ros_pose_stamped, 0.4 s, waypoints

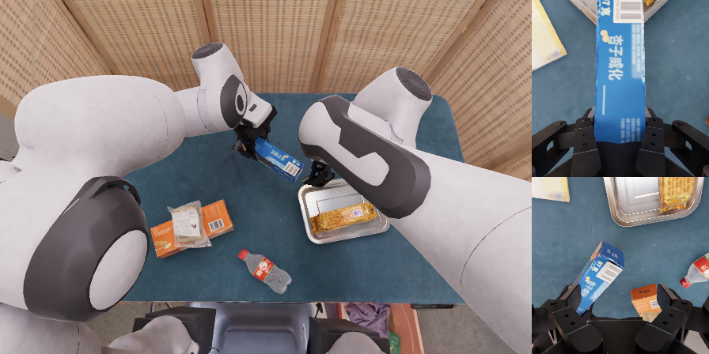R 454 -83 221, -3 37 -93, -100 -8 0, 85. L 532 38 126, -19 -32 -93, -86 51 0, 41. Camera 163 -7 873, 36 3 -93, 8 -100 0
right_pose: {position: {x: 0.4541, y: -0.0830, z: 0.2205}, orientation: {x: -0.721, y: 0.665, z: 0.140, w: 0.131}}
right_gripper: {position: 0.0848}
left_pose: {position: {x: 0.5325, y: 0.0381, z: 0.1255}, orientation: {x: 0.487, y: -0.852, z: 0.095, w: 0.165}}
left_gripper: {position: 0.0414}

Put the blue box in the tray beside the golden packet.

right_pose: {position: {x: 0.4521, y: -0.0857, z: 0.2235}, orientation: {x: -0.720, y: 0.668, z: 0.139, w: 0.128}}
right_gripper: {position: 0.0850}
left_pose: {position: {x: 0.4534, y: 0.0042, z: 0.1514}, orientation: {x: 0.708, y: -0.680, z: 0.137, w: 0.132}}
left_gripper: {position: 0.0016}
